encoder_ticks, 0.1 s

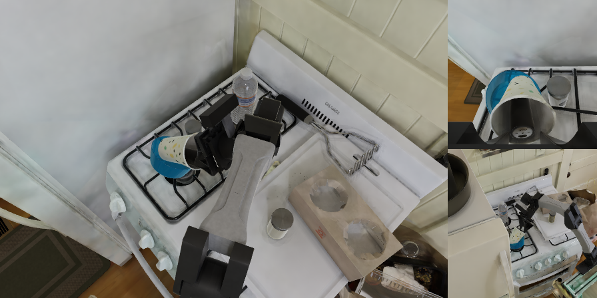R joints 16 130 120 -69 -55 -59, 405 242 115, -13 82 -56, 97 -2 -26, 44. Camera 148 9 815, 38 27 -88, 58 -82 1
2235,3530,3410,1266,1422,1378,44

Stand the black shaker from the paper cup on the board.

2241,3529,3402,1277,1420,1383,44
